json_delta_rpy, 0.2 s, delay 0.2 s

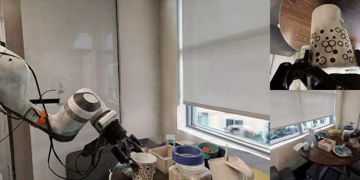R 451 -11 117, 46 -57 -68, 76 65 -2, 81. Camera 162 -555 412, 44 89 -7, 89 -45 -2

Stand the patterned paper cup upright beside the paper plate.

{"arm": {"position": {"x": 0.4, "y": -0.1, "z": -6.8}, "rotation": {"roll": -0.2, "pitch": 0.2, "yaw": 0.1}}}
